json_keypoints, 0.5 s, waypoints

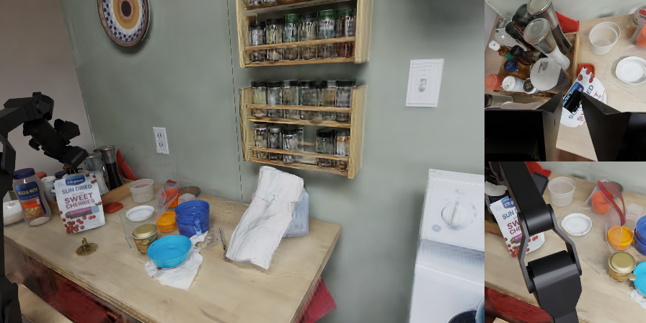R 388 371 225, 50 32 -81, 13 -95 -29, 21. Camera -78 -603 517, 78 52 -34, 53 -84 -7
{"arm": {"points": [328.1, 332.9, 321.6, 384.8, 390.7, 230.7, 390.2, 352.2, 218.7]}}

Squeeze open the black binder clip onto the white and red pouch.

{"arm": {"points": [333.8, 342.0, 317.2, 390.9, 396.3, 224.9, 395.3, 362.1, 214.5]}}
